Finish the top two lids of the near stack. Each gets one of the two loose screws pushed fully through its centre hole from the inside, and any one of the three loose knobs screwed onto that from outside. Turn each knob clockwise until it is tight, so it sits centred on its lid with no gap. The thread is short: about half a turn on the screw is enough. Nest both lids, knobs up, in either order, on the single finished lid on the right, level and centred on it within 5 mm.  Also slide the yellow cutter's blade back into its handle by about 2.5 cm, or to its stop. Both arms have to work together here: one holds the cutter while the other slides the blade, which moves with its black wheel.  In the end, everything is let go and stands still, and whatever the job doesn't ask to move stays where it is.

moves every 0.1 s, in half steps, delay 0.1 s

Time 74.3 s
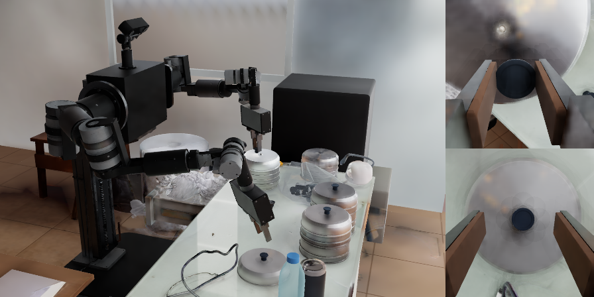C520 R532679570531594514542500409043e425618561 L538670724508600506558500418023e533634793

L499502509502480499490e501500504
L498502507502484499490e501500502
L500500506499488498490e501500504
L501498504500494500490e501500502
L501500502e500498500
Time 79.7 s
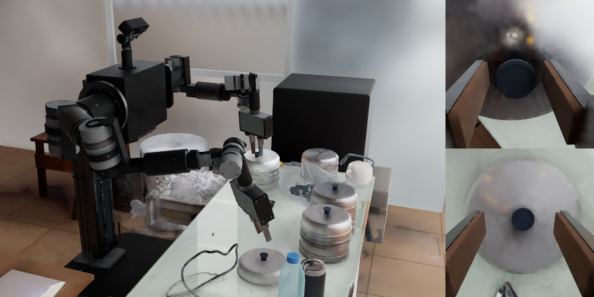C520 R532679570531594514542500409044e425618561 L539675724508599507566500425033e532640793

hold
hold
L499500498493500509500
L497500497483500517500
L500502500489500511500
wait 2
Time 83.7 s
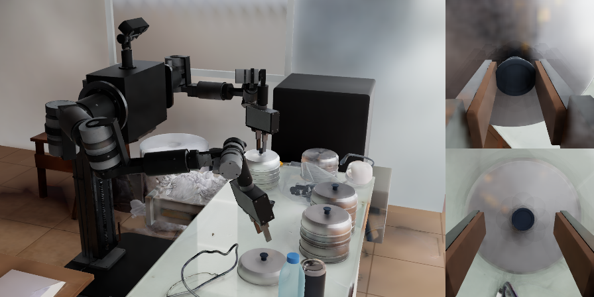C520 R532679570531594514542500409044e425618561 L543673728500600500566500425023e536640800

L500504500
L500504500
L500504500
L500504500
hold
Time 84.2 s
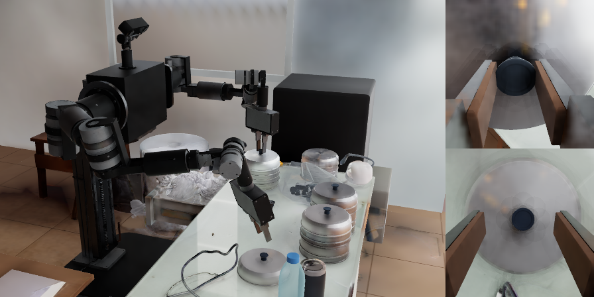C520 R532679570531594514542500409044e425618561 L543674728500600500566500425023e536640800

hold
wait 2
L502500499500542500490
L502500499500584500490
L502500499500592500490
L502500499500592500490
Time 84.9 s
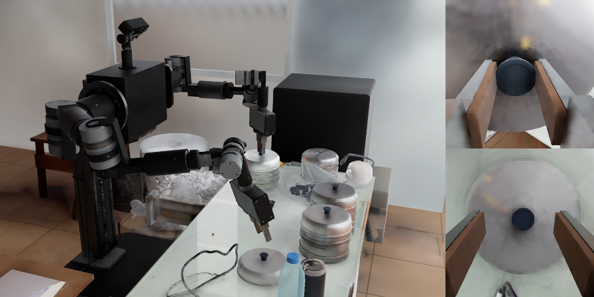C520 R532679570531594514542500409044e425618561 L543674728500600500512500401023e538638802

L500498500499592498490
L500498500499592498490e499500498
L500500500500594500490e496504495
L497502497500594500490
L499500498500592500490
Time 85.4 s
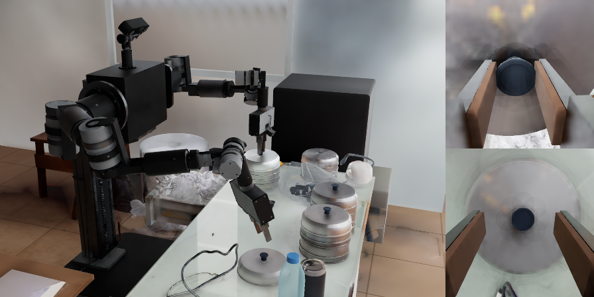C520 R532679570531594514542500409044e425618561 L543674728500600500428500431023e539636803

L500498500500592500490
L500498500500594500490e496506495
L500500500500594500490e493514492
L496502500500592500490
L498500501499592498490
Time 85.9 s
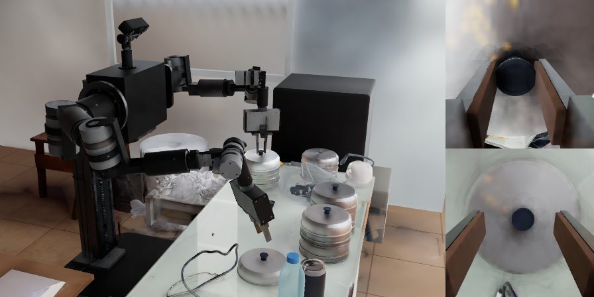C520 R532679570531594514542500409044e425618561 L542674728500600500401500515023e539635803

L500500500500592500490
L501500502500592500490e496510495
L501500502500594500490e493518494
L496504500500594500490
L498500501500592500490
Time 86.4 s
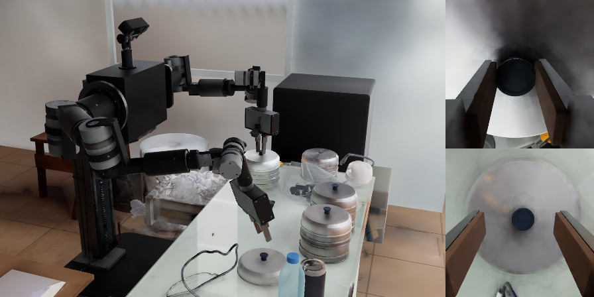C520 R532679570531594514542500409044e425618561 L542674728500600500445500583023e539634804

L501500502500592500490
L501500502500592500490e497514497
L501500502500594500490e493520492
L497504499500594500490
L501502502500592500490
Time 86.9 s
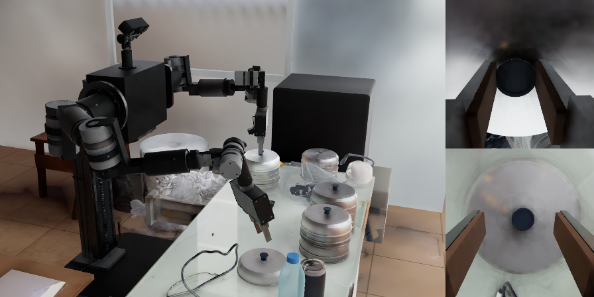C520 R532679570531594514542500409044e425618561 L542675728500600500541500591023e540634804

L501500504500592500490
L503500501500594500490e497514497
L503500501500592500490e493518492
L497504499500592500490
L500502500500552500490
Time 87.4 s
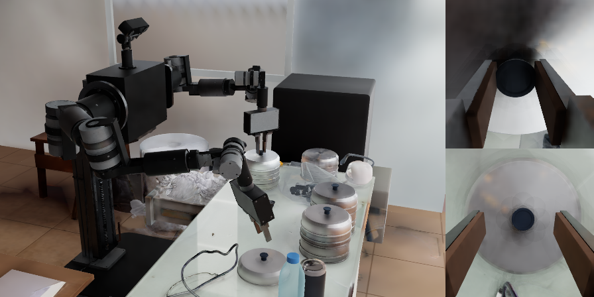C520 R532679570531594514542500409044e425618561 L543675728500600500596500529023e540634805

L501500502500508500490
hold
hold
L500494500
L500488500
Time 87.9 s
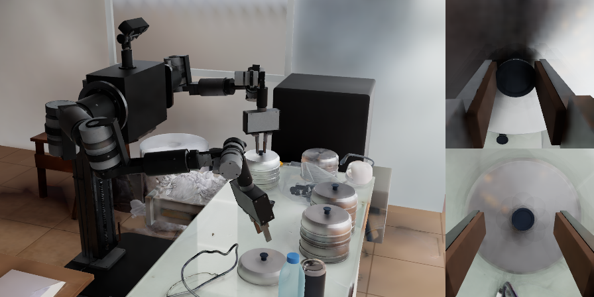C520 R532679570531594514542500409044e425618561 L543674729500600500596500528023e540633805

L499490498
Le496506495
Le496508495
hold
hold
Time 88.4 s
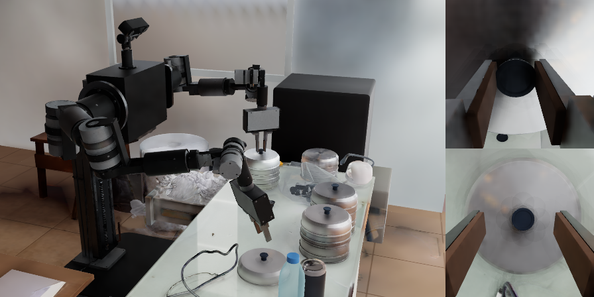C520 R532679570531594514542500409044e425618561 L543673729500600500596500528023e540634804

L500500500500458500490
L500500500500416500490
L497500499500408500490
L497500499500408500490
L497502499498406501490e482532481
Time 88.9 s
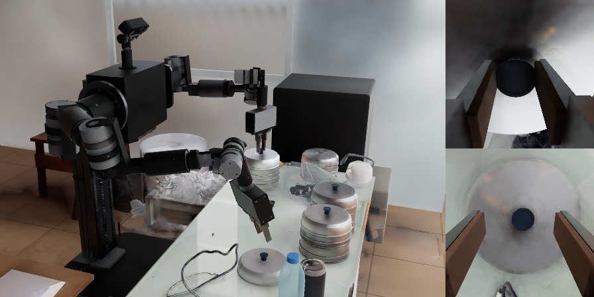C520 R532679570531594514542500409044e425618561 L543673729500600500556500583023e538637802

L497502499498406501490e482530481
L497502497501408502490
L499500496501408502490
L497500497500406500490
L497502499500406500490
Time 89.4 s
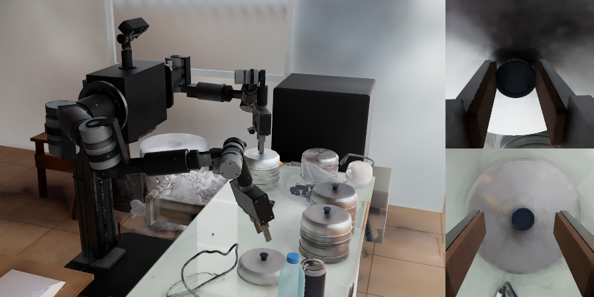C520 R532679570531594514542500409044e425618561 L542673729500600500468500595023e534643798

L499502498500406500490e493508494
L499502498500406500490e496504495
L502500499500408500490
L499502498498408501490
L499502498498406501490
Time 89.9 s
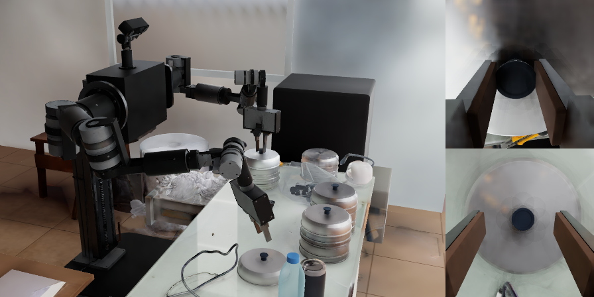C520 R532679570531594514542500409044e425618561 L542673728500600499403500523023e530647794

L499502498500406500490
L499502498501406502490e493504492
L499502498501406502490e496502495
L503500503500408500490
L500502500500408500490
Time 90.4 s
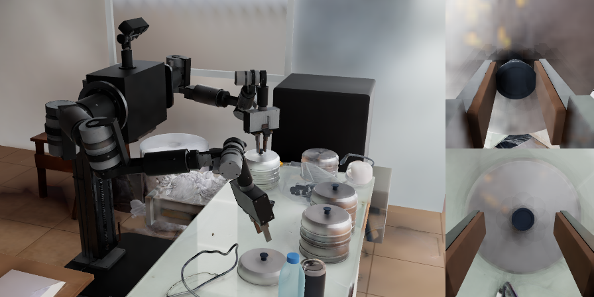C520 R532679570531594514542500409044e425618561 L543673728500600500423500436023e526650790

L500502500500406500490
L498502501500406500490e488508492
L498502501500406500490e494506496
L501500502500406500490
L498502501498408501490
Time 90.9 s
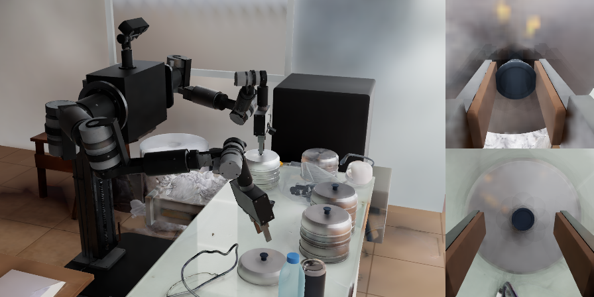C520 R532679570531594514542500409044e425618561 L543674728501600500504500400023e522653787

L498502501499408503490
L498502501501406502490e488506492
L498502501500406500490e492504495
L501502502500448500490
L498502501500492500490
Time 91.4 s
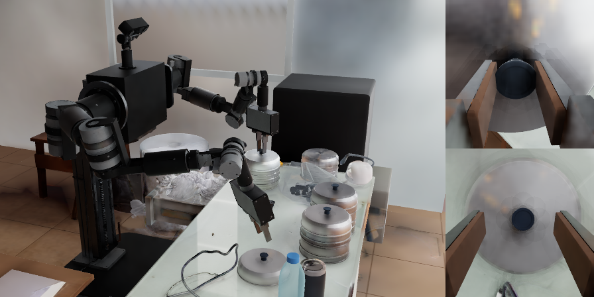C520 R532679570531594514542500409044e425618561 L543674728500600500566500425023e519655784

hold
hold
L500500500501542502490
L500500500501584502490
L503500501499592498490
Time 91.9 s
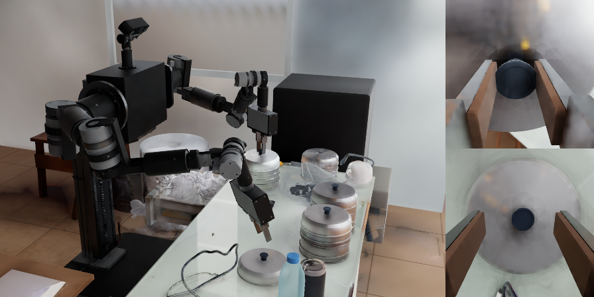C520 R532679570531594514542500409044e425618561 L543674728500600500529500404023e522653787

L502500499499592498490e541476536
L502500499500592500490e544470537
L503498503502592499490
L501498502501594497490
L500498500499594498490
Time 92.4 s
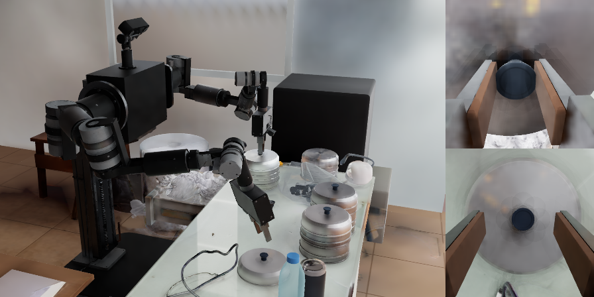C520 R532679570531594514542500409044e425618561 L542674727500600500442500419023e531647795

L502500499500592500490
L503500501500592500490e529466527
L501498502500594500490e528464528
L501498504501592497490
L501500502499592498490
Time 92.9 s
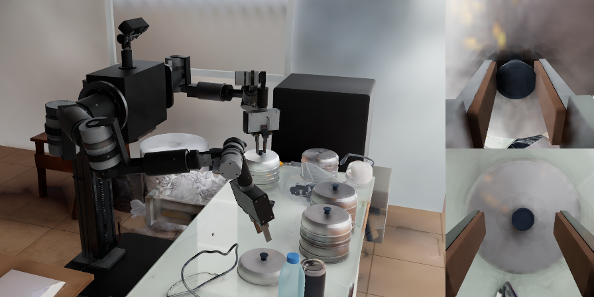C520 R532679570531594514542500409044e425618561 L542674728500600500400500497023e536640800

L501500502500594500490
L501500502500594500490
L499500503500592500490
L499500503500592500490e503496501
L501500502499594498490e499502498
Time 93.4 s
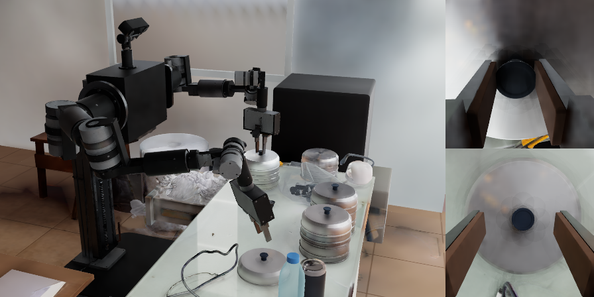C520 R532679570531594514542500409044e425618561 L542675728500600500437500578023e539635803

L498500501500594500490
L499500503502592499490
L501500502499592498490
L503500501500594500490e498506501
L503500503500594500490e496512495
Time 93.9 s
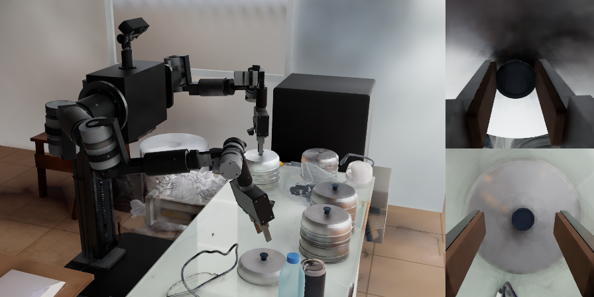C520 R532679570531594514542500409044e425618561 L543674729500600500515500599023e540633805

L498502501500592500490
L501502502500592500490
L503500501500594500490
L503500501500594500490e497510497
L501500502500592500490e496512495
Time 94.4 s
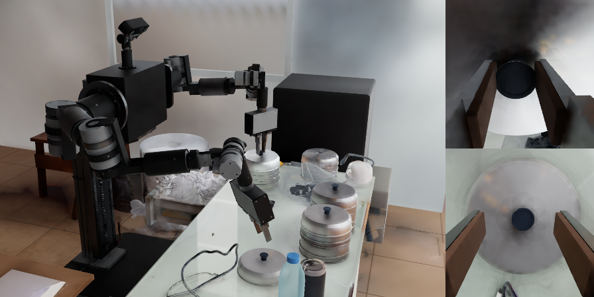C520 R532679570531594514542500409044e425618561 L543675729500600500588500548023e540633805

L497502499500550500490
L500500500499510498490
hold
hold
L500494500
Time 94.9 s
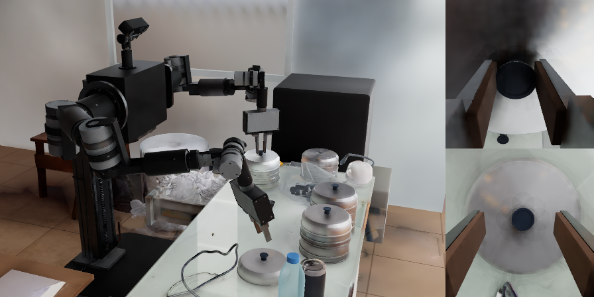C520 R532679570531594514542500409044e425618561 L543675729500600500596500528023e540634805

L500488500
L500490500
hold
hold
hold
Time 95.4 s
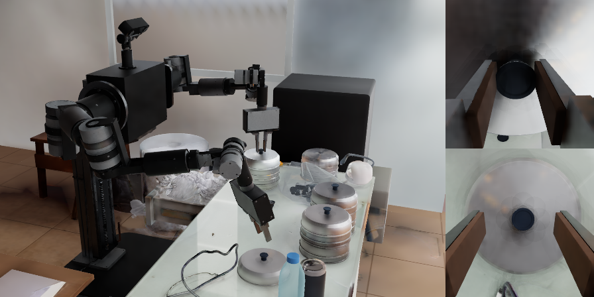C520 R532679570531594514542500409044e425618561 L543673729500600500596500527023e540633805

L500506500
L500510500
L500506500501500502524
L500502500501500502524
L500500500500500500514
hold
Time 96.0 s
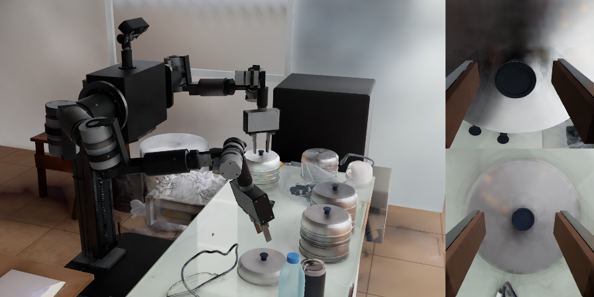C520 R532679570531594514542500409044e425618561 L543674729500600500596500527045e540632804

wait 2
L500476500
L500450500
L500432500e494464483
L500422500e493456481
L499454498500460500500
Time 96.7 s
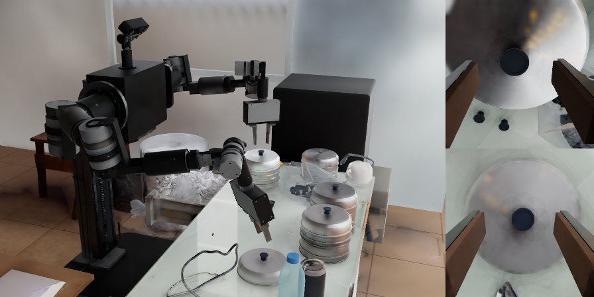C520 R532679570531594514542500409044e425618561 L543661729499600500596500528045e539628802

L501488497500422500500
L499500498500414500500
L498500501500414500500
L500500500500414500500
L499502498500414500500
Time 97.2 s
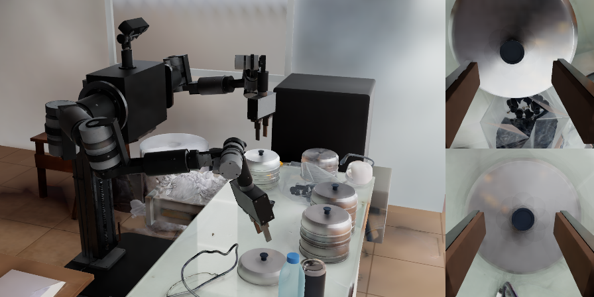C520 R532679570531594514542500409044e425618561 L543659729500600500538500593045e537629799

L497502499500414500500
L497500499500414500500
L499500498500452500500
L500502500500492500500e504496505
Le505494507
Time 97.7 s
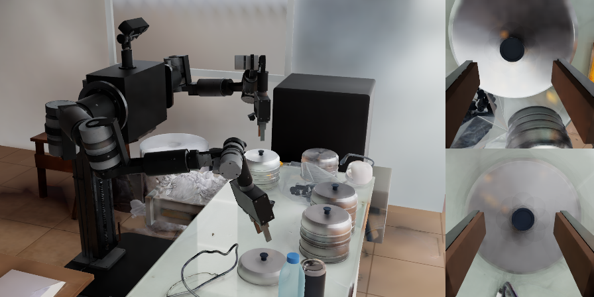C520 R532679570531594514542500409044e425618561 L543660729500600500493500600045e536632797

hold
hold
L497504499496498506500e503506507
L494516496485494516500e513526529
L490528495471486532500e524550559
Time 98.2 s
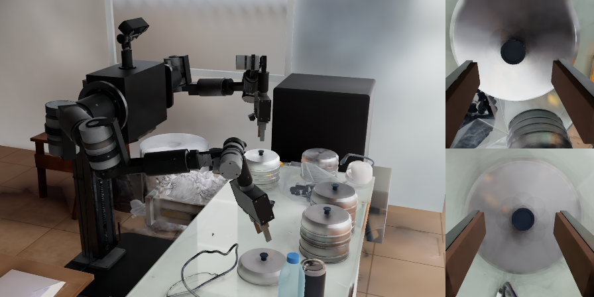C520 R532679570531594514542500409044e425618561 L541662728491599491489508599045e538638806

L485530499462478546500e529574589
L486518507453470556500e526592614
L489498523449464564500e517606637
L502474544449458570500e502610655
L511452564450454572500e484608668
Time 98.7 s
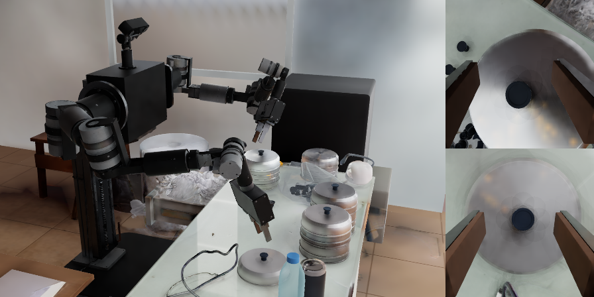C520 R532679570531594514542500409044e425618561 L538661731455570445451531581045e541657833

L525436589453454573500e466598677
L534426609459456569500e452582674
L537424616466460562500e441564661
L532430614471466554500e436546643
L525442602478474544500e442528620
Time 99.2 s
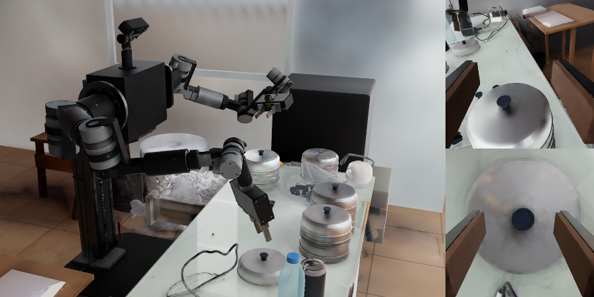C520 R532679570531594514542500409044e425618561 L547638760459509409409509541045e530677874

L517458579486482531500e454514588
L509476548492490518500e472508551
L502492516496496508500e488502519
hold
hold
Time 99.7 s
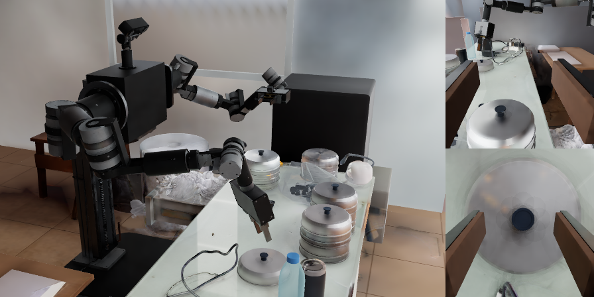C520 R532679570531594514542500409044e427618562 L548634769465499406406500535045e523680888

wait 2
R507498512e505500502
R527496550e528500517
R554490599e558496540
R572482646503498501500e581492564
R578478691e599488587
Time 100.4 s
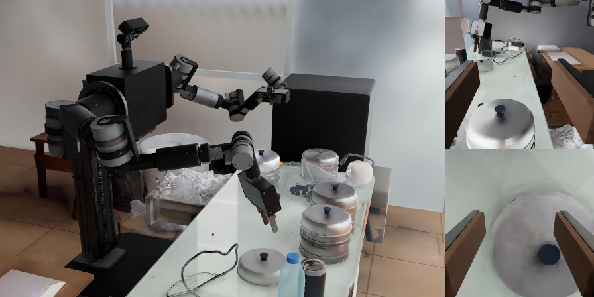C520 R544676596530594515542501409044e440616574 L548634769465499406406500535045e523680888

R577474728501498502500e607484609
R566470755e609482632
R547468775e601480650
R524468786e586478662
R498470785e570478670
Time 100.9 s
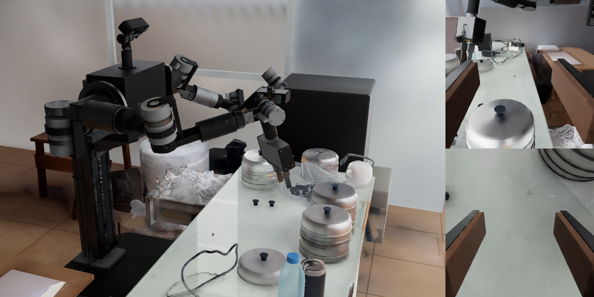C520 R556669658529595515542502409044e461612604 L548634769465499406406500535045e523680888

R476476772e552480668
R459480750499500498500e534482660
R447484718e518484645
R446488676499498496500e506488619
R454492628e501492587
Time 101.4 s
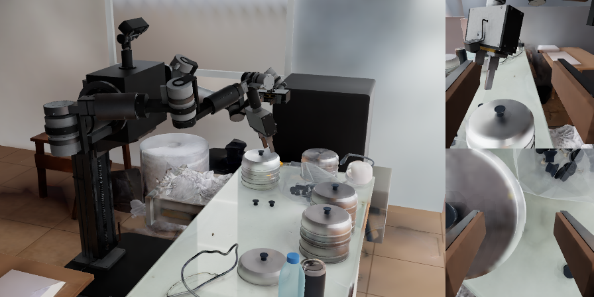C520 R545664723531594514542500409044e471608642 L548634769465499406406500535045e523680888

R470496573e498494552
R489498528e500498522
R500500504
hold
hold
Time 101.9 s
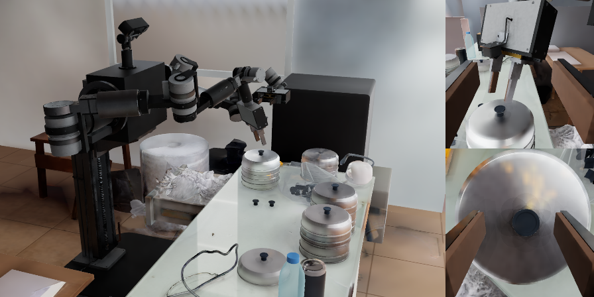C520 R542664729531594514542500409044e471608650 L548634769465499406406500535045e523680888

hold
R501522497e501512497
R504562494e505536490
R504570492e505540490
R500536496e502520495
R499508498
hold
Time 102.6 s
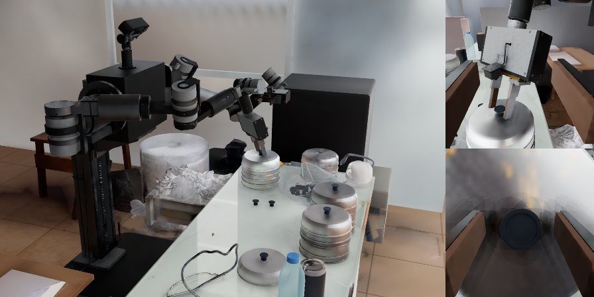C520 R543674728531594514542500409044e472613649 L548634769465499406406500535045e523680888

hold
hold
R500500500500500500460
R500500500500500500460
R500500500500500500478
R500500500500500500478
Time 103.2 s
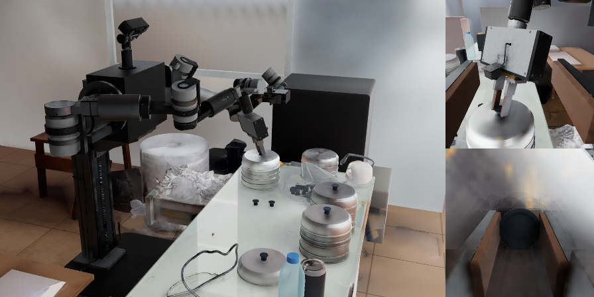C520 R543674728531594514542500409023e472612648 L548634769465499406406500535045e523680888

R500500500500500500478
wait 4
R500492500
R500484500
R499472498
R499462496
R498452494
R499448492
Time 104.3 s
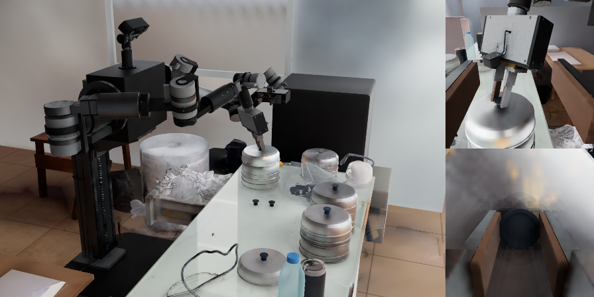C520 R542665727531594514542500409023e471608648 L548634769465499406406500535045e523680888

R499448492
R497446493
R499468496
R502492499
hold
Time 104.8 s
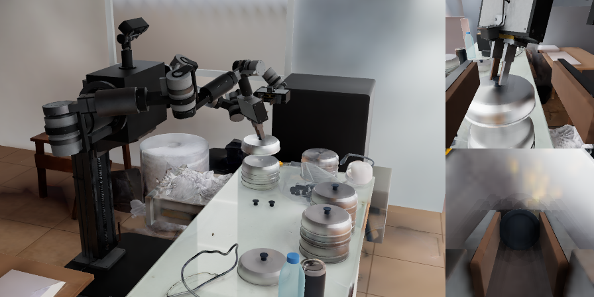C520 R542657726531594514542500409023e471603646 L548634769465499406406500535045e523680888

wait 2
R502500489e499500492
R512498459e501500468
R524498416e500502436
R532502375e495506406
R532504341e487510379
